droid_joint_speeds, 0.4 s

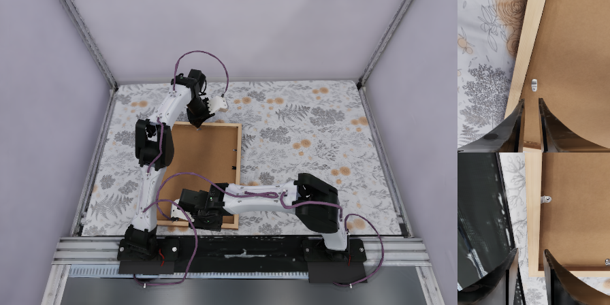R joints 78 115 86 -46 -1 -8, 79 92 55, 1 26 -97, 100 -5 0, 28. L joints -16 142 131 -69 13 61, 487 163 52, 10 -26 -96, -98 -21 -4, 14. Camera -158 19 959, 49 2 -87, 1 -100 -2

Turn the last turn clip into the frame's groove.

[-0.02, 0.03, -0.04, 0.06, 0.00, -0.01, 0.67, 0.00, 0.07, 0.08, -0.04, -0.01, -0.01, 0.84]
